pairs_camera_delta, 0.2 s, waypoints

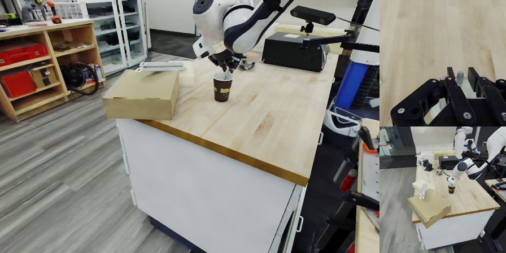R 165 -243 918, 37 31 88, 83 31 -46, 28. Camera 437, 0 -83 -56

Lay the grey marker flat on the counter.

rotation rx=+0.2 ry=+0.2 rz=-0.1 grip=-28
